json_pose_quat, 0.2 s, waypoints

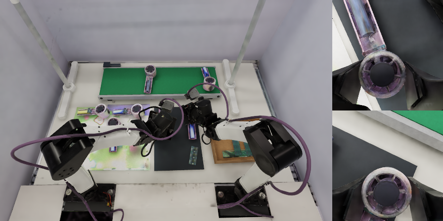R 372 -110 43, 77 35 -53, 46 -88 8, 59. L 272 16 48, 63 -27 -73, -34 -94 6, 59. Camera -113 9 851, 52 0 -86, 2 -100 2
{"right": {"position": [0.372, -0.110, 0.043], "rotation": [0.081, -0.845, -0.226, -0.477], "gripper": 0.059}, "left": {"position": [0.272, 0.016, 0.048], "rotation": [0.089, 0.917, -0.148, 0.359], "gripper": 0.059}}

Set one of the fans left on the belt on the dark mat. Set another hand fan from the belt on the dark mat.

{"right": {"position": [0.372, -0.109, 0.043], "rotation": [0.082, -0.846, -0.226, -0.476], "gripper": 0.018}, "left": {"gripper": 0.018}}
